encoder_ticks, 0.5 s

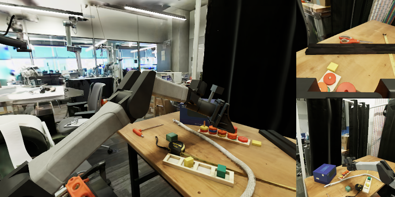R joints 2 153 135 -16 52 25, 647 -103 79, 53 -77 -35, -81 -58 5, 33. Camera 55 -304 330, 63 75 -21, 76 -65 -3
2068,3789,3583,1864,2640,2332,33

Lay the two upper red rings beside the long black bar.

1978,3725,3453,1977,2608,2303,0
